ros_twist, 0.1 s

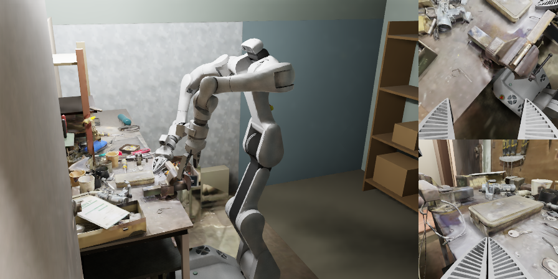R 362 -106 14, 58 74 -35, 79 -61 0, 0. L 296 277 170, 17 -20 -97, -77 -64 -1, 119. Base. Camera 739 1708 863, -33 -88 -34, -93 36 0

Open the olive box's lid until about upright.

right_twist: {linear: {x: 0.008, y: 0.000, z: 0.004}, angular: {x: 0.00, y: 0.00, z: 0.00}}
right_gripper: {position: 0.000}
left_twist: {linear: {x: 0.000, y: 0.000, z: 0.000}, angular: {x: 0.00, y: 0.00, z: 0.00}}
left_gripper: {position: 0.119}
cmd_vel: {linear: {x: 0.000, y: 0.000}, angular: {z: 0.00}}
